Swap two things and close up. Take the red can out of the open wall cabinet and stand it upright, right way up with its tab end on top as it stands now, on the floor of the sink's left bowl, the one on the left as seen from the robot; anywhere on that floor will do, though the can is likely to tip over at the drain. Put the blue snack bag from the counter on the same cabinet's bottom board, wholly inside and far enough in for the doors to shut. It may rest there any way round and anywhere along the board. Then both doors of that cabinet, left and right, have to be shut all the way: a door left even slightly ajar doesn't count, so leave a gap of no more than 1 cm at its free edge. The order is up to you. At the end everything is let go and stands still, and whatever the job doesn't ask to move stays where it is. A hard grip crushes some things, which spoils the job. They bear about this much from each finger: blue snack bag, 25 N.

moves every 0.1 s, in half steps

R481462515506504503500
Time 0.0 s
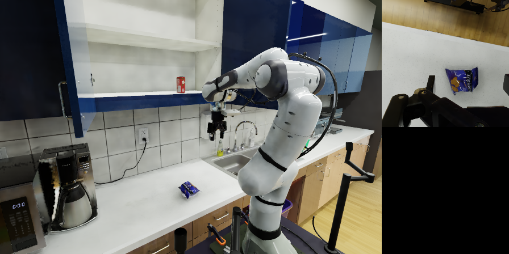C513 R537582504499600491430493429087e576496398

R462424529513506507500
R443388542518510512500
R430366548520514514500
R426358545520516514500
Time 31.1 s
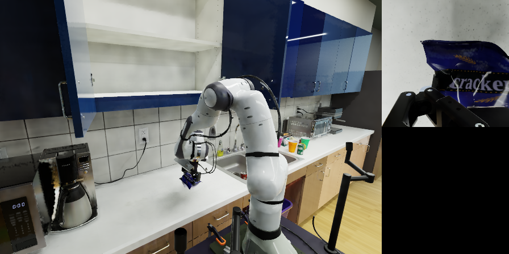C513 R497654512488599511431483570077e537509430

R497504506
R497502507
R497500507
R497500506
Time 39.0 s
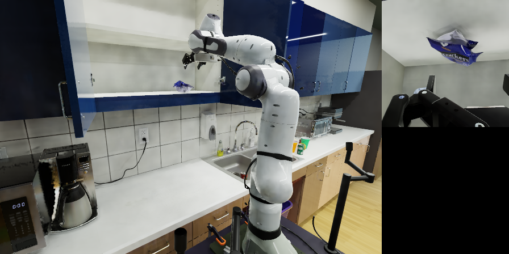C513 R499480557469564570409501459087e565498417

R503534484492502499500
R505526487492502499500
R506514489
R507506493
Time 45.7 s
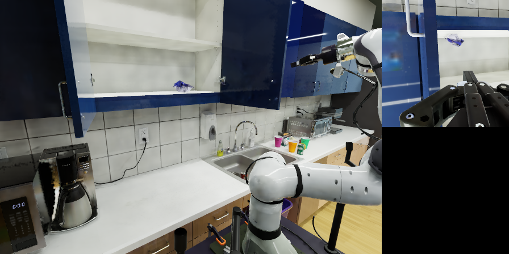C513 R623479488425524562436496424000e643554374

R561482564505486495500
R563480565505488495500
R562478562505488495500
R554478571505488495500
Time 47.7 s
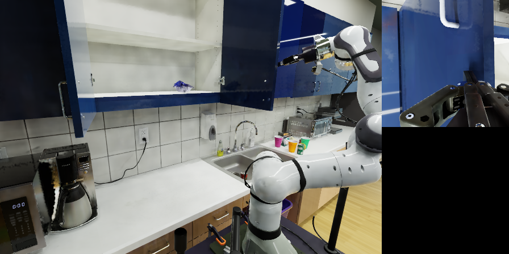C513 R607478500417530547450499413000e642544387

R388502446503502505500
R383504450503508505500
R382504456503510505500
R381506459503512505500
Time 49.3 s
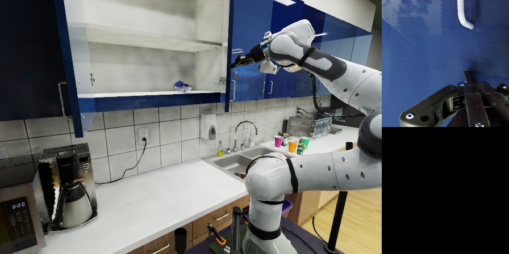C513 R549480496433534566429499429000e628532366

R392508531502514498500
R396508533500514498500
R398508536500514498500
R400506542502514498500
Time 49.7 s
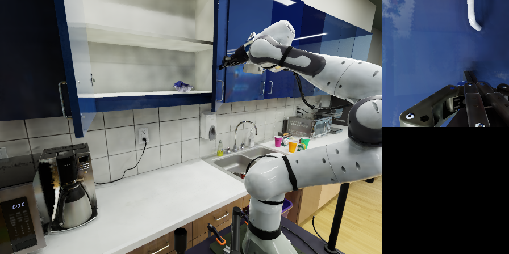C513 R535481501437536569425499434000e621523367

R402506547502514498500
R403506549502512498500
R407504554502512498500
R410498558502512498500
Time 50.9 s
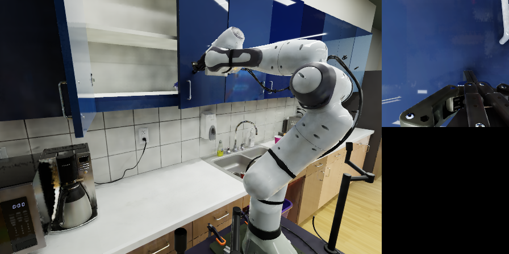C513 R502485528448541575417499444000e593501386

R443486544504502501500
R452486538502502500500
R461484525
R465484522
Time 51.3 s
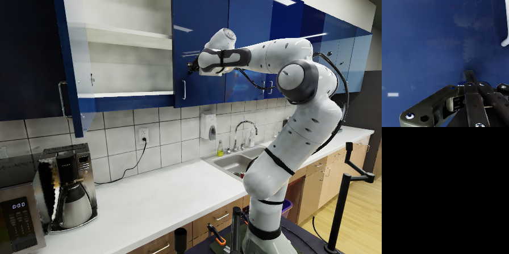C513 R497486534450542576416500445000e587498392

R468486520
R473488515
R475488514
R475488512
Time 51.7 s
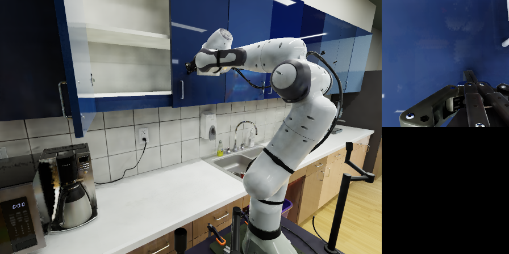C513 R495486537451543576416500446000e584498394

R476488508
R474486507
R474486509504498503500
R474486509504496503500
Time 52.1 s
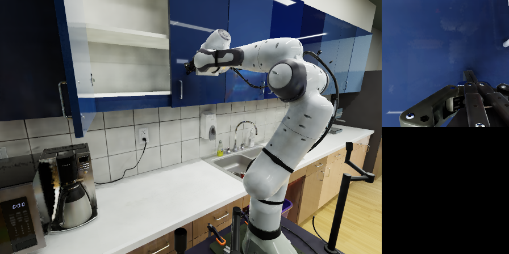C513 R494486539452543576416500446000e582497396

R477488506503496505500
R480488500503496505500
R500500500500500500500
R500500500
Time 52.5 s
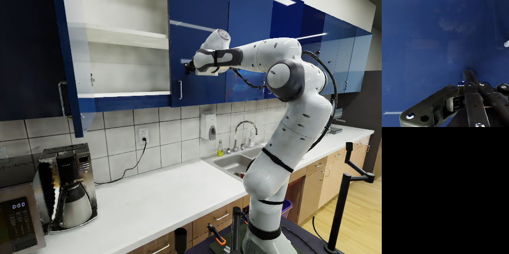C513 R494486540452543576415500447000e582497397

hold
hold
R494498497
R493498495
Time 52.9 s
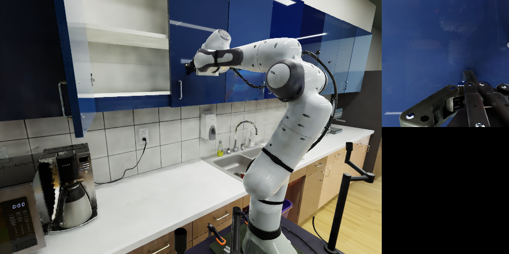C513 R495486541452543577415500447000e582497396

R493498495
R494498497e500500500
R496500497e500500500
R498500498e500500500
Re500500500
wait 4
R500500469
R501500439
R506500414502500500500
R505504395502502502500
R505508385502506502500
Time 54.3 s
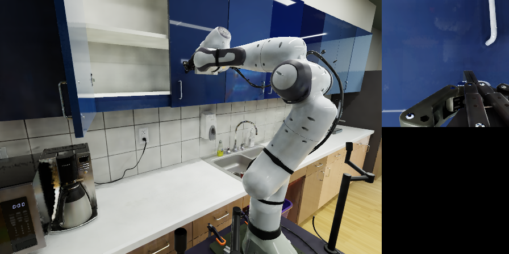C513 R492484532450542576416500446000e584498391

R501514384504506503500
R497516385504508501500
R496518389504508501500
R498518394506508501500
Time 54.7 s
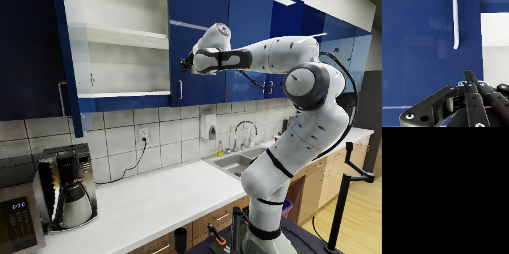C513 R488483517450540577416500446000e587500381

R497518396506508501500
R497516396506510503500
R499516398506510503500
R499516398508510501500
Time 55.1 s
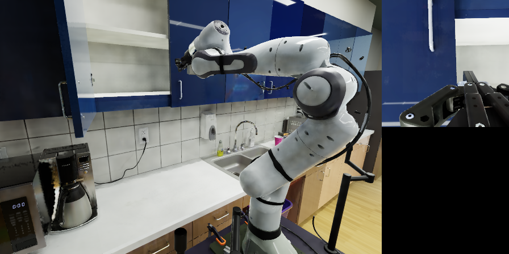C513 R484483504450537578415500447000e589503373

R501516398508510501500
R500516402506510501500
R502516403506512501500
R502516403506512501500
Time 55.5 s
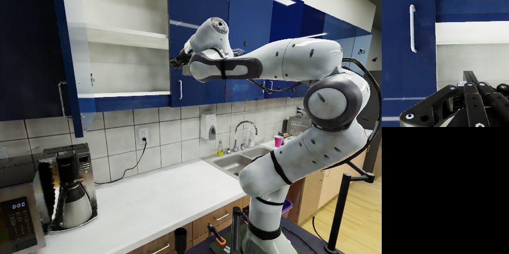C513 R479483488450534580415500447000e590508364

R501514407508512501500
R501514407508512501500
R501514407508512501500
R502514411508514501500
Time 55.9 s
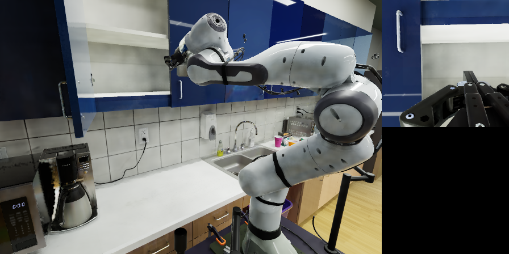C513 R475483473450532581415500448000e592512356

R502512411507514503500
R502512413509514504500
R502512415509514504500
R499512416509514504500
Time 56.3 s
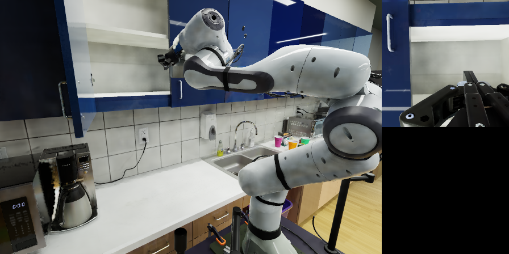C513 R471483458451529582414500449000e592517350

R499510416509514504500
R499510418509514504500
R499508418509514504500
R497504418509514504500
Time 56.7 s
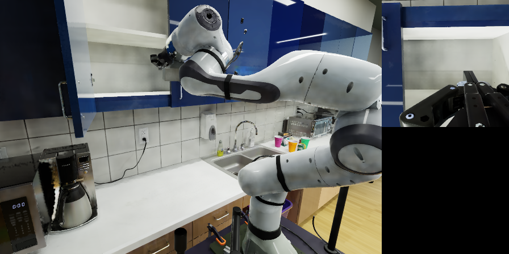C513 R468484446452526584414501450000e593522345

R497500418507514505500
R495498418507514505500
R491496417507514505500
R491496419507514505500
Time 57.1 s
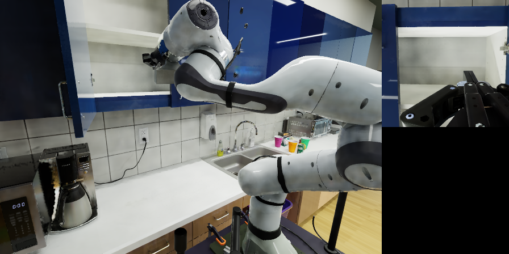C513 R464485430453523585413502452000e593527340

R489496419507512507500
R487496418507512507500
R486496420507512507500
R487496418507514507500
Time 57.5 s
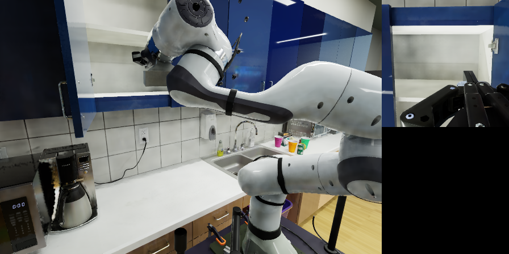C513 R460485416454520586412502452000e592531337

R485496418507514507500
R485494420507514507500
R483494419507514507500
R483494419509512508500
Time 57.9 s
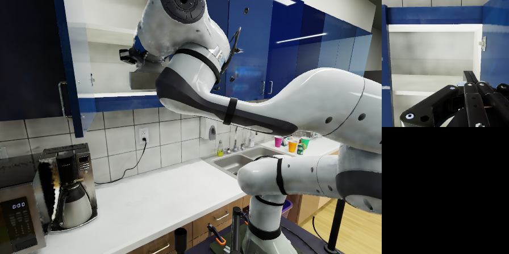C513 R457485403455517588411502454000e589534334

R482494421509512508500
R483494419509512508500
R481494419506514509500
R481494419506514509500
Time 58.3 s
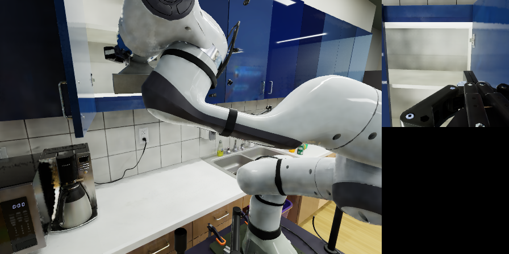C513 R453485389456514589411502455000e586537331

R472492421506514509500
R464492422506514509500
R461492428507514507500
R447492433507514507500
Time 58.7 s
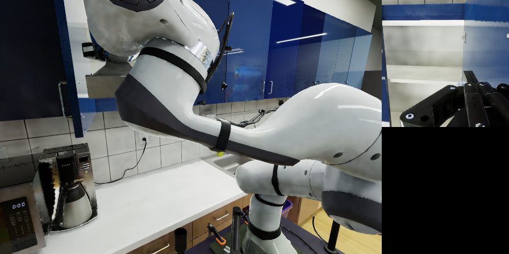C513 R448485376458511590410502457000e579538329

R438492438507514507500
R431492442504514509500
R421492453503514507500
R412492461503514507500
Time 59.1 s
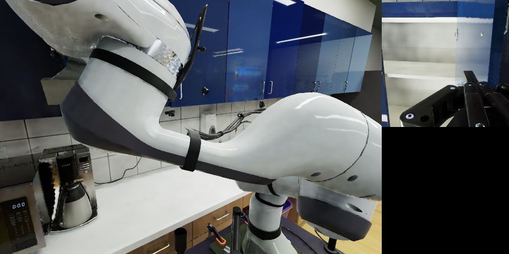C513 R439485366461508592408503460000e566540328

R409492467501512506500
R402492471499512506500
R399490473499512506500
R401488475497510506500
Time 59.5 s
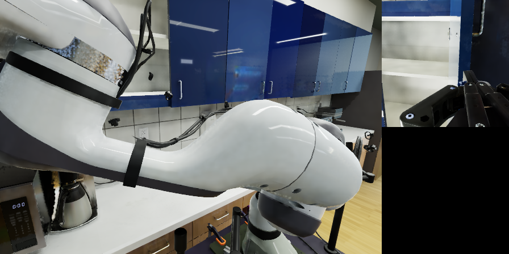C513 R426485361465507593407503465000e549540330

R400488500497508506500
R404486525497508506500
R413486539499506506500
R442488562497506506500
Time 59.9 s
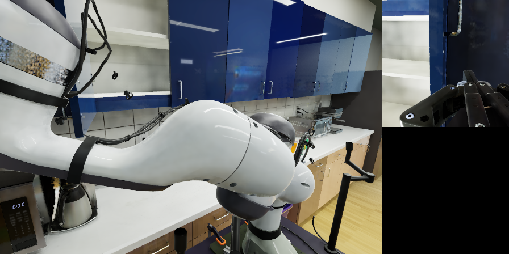C513 R413485363468507594405503467000e532539338

R469490580497506506500
R489494581497504506500
R522498569497506506500
R552500561499508504500
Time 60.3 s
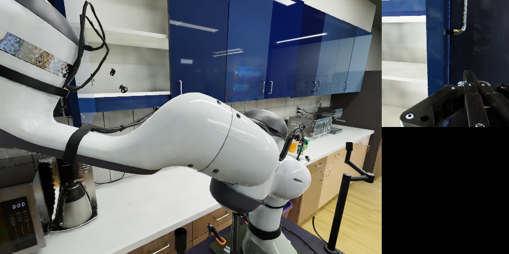C513 R412484373470509595405502470000e531538340

R576500551499512504500
R590500551501516504500
R597498557504522503500
R600498564504526503500
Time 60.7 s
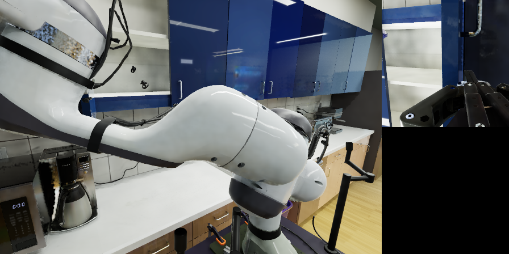C513 R422484378474514596403500474000e540537335

R599498569506528501500
R602498572506530501500
R602498572506530501500
R604498574506524499500
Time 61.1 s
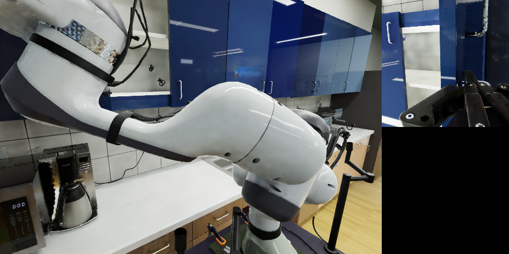C513 R434484386483516597401499483000e546537333

R604496576504518499500
R602496576504514499500
R595494581506506499500
R588494586506498499500
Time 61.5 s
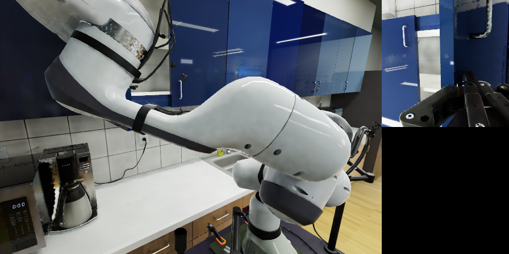C513 R446484395487520597401499487000e555536331

R583496589506496499500
R578498596506492499500
R575498601506490499500
R568498602506490499500
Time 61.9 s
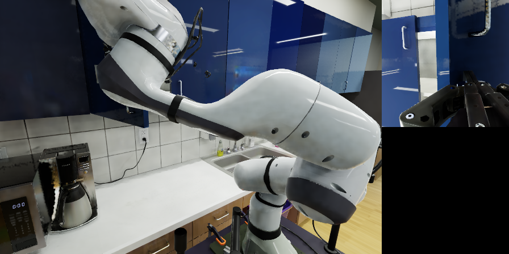C513 R454484406481522596402499480000e567535330

R561500607506488499500
R555500608506488499500
R549500607507488497500
R544502610505488497500
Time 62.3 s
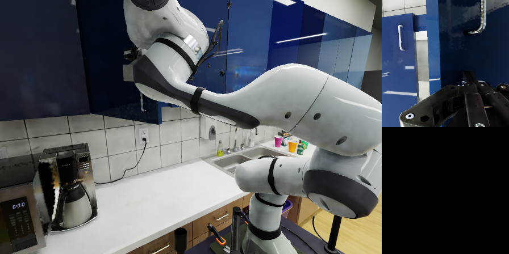C513 R461483420473524593404498473000e575533332

R536502611503486496500
R530504609503486496500
R522504612501486496500
R515506613501486496500
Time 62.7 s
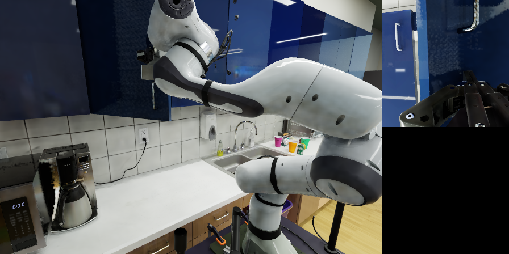C513 R464483434467525591406498466000e580529335

R512506610501488496500
R506506609501488496500
R502506608501488494500
R499506606501488494500
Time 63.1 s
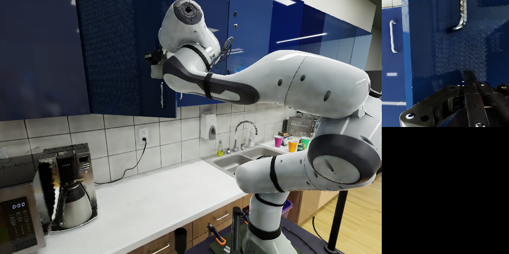C513 R465483449462528588408498461000e580523340

R492506606499488494500
R486504605499486494500
R482504605499486496500
R477504603499486496500
